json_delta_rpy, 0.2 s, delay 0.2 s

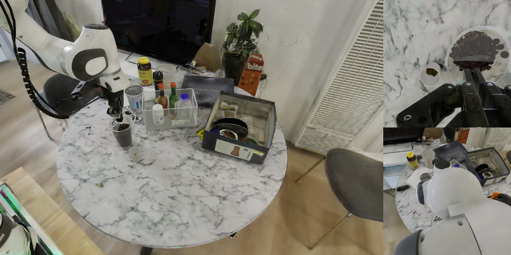R 477 115 165, -4 -1 -100, 82 57 -4, 8. Camera 131 -473 735, 59 41 -70, 59 -81 3

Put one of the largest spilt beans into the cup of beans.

{"arm": {"grip": 0.00}}
